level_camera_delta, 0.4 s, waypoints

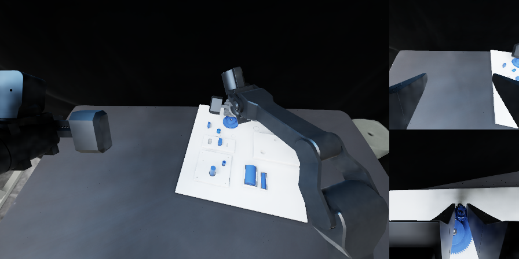R 148 480 432, 16 77 62, 97 0 -25, 12. L -225 243 199, 4 60 80, 100 -1 -4, 86. Camera 537, -2 81 58, 100 2 0

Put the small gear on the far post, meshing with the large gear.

R503501507500501500496 L500500500500500500500
